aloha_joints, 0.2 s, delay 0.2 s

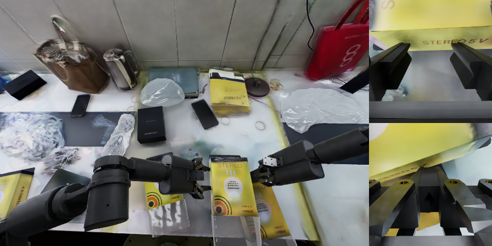R joints -44 41 46 -93 83 94 -40, 376 -324 104, -9 35 -93, 95 -26 -18, 0. L joints -115 -113 157 -78 -23 71 18, 365 -160 99, 7 -61 -79, -100 -1 -8, 48. Camera 288 -99 635, 49 4 -87, 4 -100 -3
[-2.015, -1.970, 2.736, -1.369, -0.397, 1.243, 0.319, 0.62, -0.773, 0.714, 0.808, -1.618, 1.450, 1.634, -0.701, 0.00]

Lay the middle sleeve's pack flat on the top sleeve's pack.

[-1.965, -1.969, 2.736, -1.363, -0.398, 1.145, 0.360, 0.62, -0.801, 0.648, 0.822, -1.630, 1.505, 1.631, -0.724, 0.00]
